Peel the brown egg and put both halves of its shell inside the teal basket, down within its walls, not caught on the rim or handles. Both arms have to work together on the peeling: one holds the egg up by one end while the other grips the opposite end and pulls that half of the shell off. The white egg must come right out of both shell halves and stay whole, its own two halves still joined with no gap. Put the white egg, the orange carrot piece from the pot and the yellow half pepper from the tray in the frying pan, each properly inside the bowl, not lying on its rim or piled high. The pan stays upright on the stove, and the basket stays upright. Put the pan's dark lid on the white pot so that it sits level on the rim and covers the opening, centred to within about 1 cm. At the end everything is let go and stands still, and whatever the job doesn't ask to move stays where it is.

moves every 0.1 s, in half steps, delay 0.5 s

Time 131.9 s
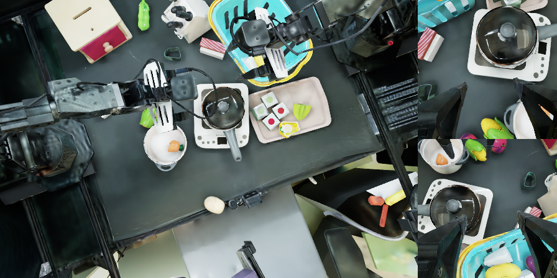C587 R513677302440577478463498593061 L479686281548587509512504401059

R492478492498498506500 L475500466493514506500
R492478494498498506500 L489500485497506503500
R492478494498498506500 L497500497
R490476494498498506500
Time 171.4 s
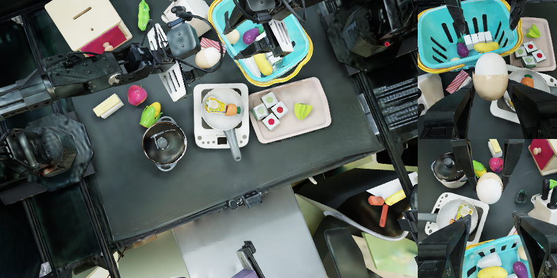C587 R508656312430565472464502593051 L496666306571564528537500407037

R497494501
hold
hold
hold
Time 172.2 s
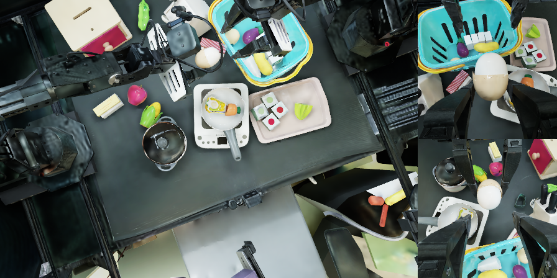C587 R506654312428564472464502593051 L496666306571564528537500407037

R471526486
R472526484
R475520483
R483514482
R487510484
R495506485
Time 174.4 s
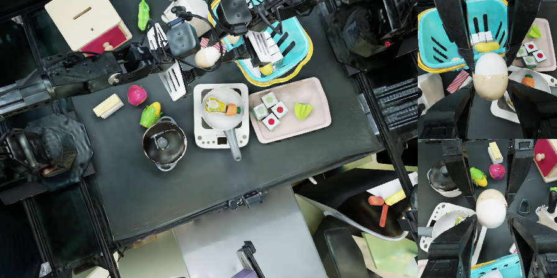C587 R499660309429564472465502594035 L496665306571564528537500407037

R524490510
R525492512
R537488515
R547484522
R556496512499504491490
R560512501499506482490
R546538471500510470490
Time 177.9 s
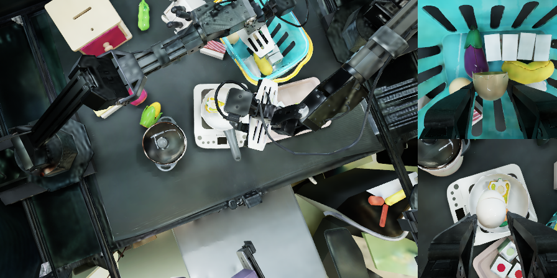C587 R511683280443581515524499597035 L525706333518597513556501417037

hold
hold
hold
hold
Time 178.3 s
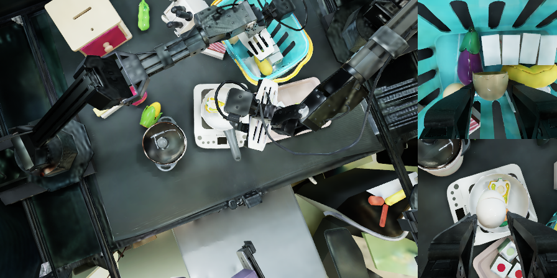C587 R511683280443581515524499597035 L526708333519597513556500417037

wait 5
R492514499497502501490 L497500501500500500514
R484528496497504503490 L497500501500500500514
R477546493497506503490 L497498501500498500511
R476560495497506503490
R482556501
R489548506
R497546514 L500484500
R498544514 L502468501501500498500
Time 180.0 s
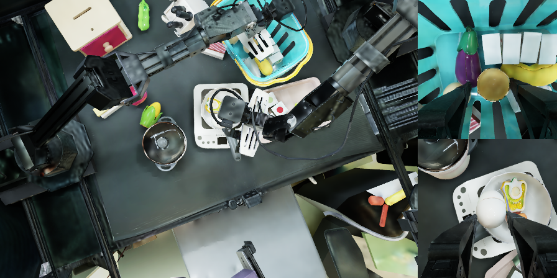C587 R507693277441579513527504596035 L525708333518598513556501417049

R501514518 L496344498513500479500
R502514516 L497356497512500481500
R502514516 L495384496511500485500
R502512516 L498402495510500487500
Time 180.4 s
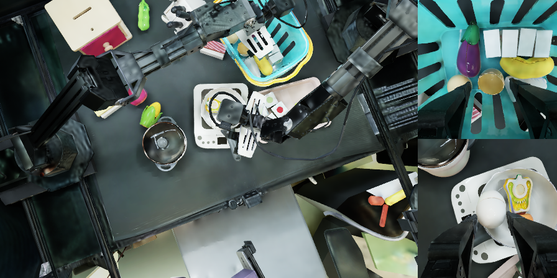C587 R506697276440579513526504596035 L524698333521597515556501417049

R504510512503502497514 L502430496506500490500
R501506507503502499510 L504452495504502491500
R503504503501500498508 L506462496503502493500
L508462497503502493500
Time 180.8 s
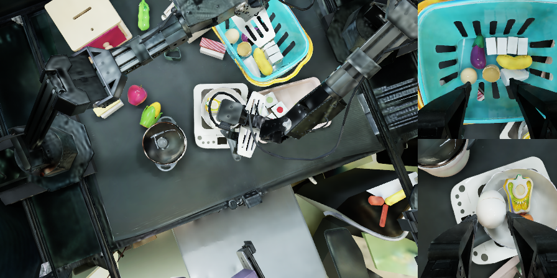C587 R506697277441579513526503596035 L523678333529594520556500417049

L507464499505502493500
L507464499505502493500
R500488500 L506472496504502495500
R500478500 L503480497
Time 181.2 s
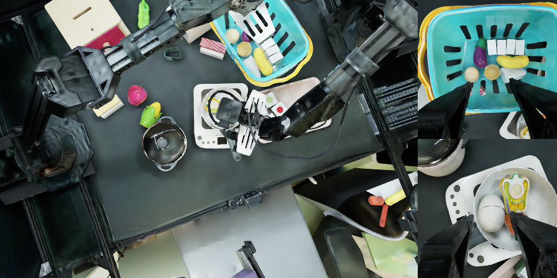C587 R506698278441580515527502596044 L523673333531593521557501417049

R496454498 L503488497
R495426496 L503494497
R507396488496502505507
R522380483496502505507 L501504498
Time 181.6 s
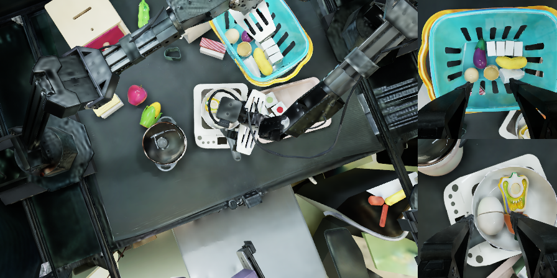C587 R507699278442580515527502596044 L523670333532592522556500417049

R540386477496500505515 L501506498
R557400467494498504511 L502506496
R552422467494496504511 L501504498
R541436474494496504506 L500504500
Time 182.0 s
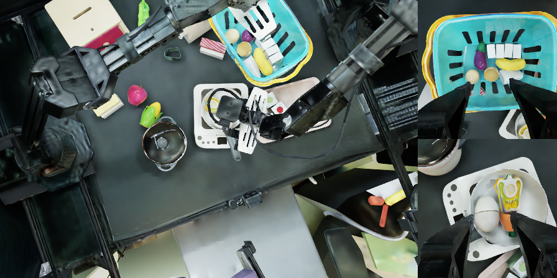C587 R508691280444581517528499596046 L523668333533591523556500417049

R523456481496498505500 L500504500
R508472486 L498504499
R501480487 L500504500
R499480487 L498504499
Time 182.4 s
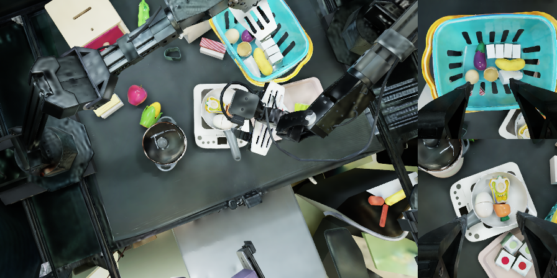C587 R516676277443581517529500596063 L523668333533591523556501417049

R499480487 L498504499
R499480487495498502500
R500486489
R500492494
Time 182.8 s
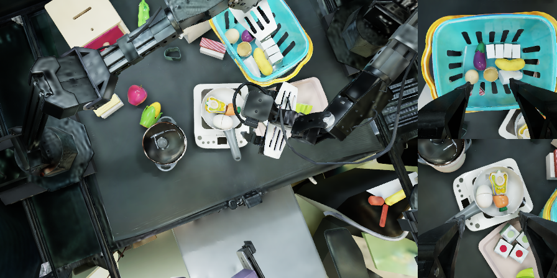C587 R518673277443580517528499596065 L523668333533591523556501417049

R502496496
hold
hold
hold
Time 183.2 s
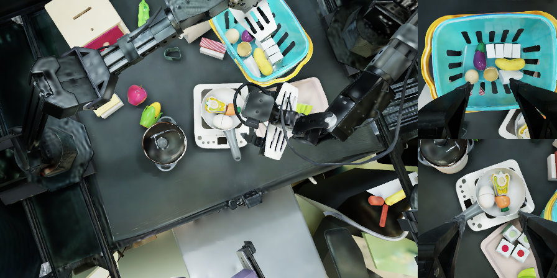C587 R518671275442580516528501596065 L523669333533591523556501417049

hold
hold
hold
hold
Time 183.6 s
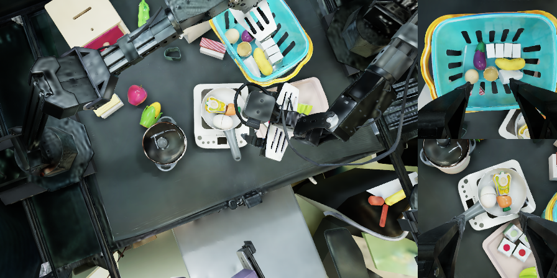C587 R518671275442580515528502596065 L523669333533592523556501417049

hold
hold
hold
hold
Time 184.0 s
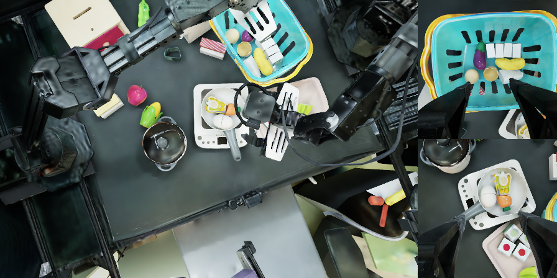C587 R518671275442580515528502596065 L523669333533592523556501417049

hold
hold
hold
hold
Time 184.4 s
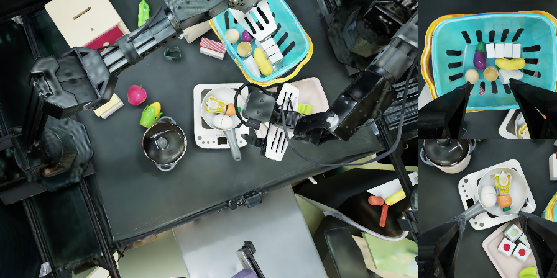C587 R518671275442580515528502596065 L523669333533591523556501417049

done
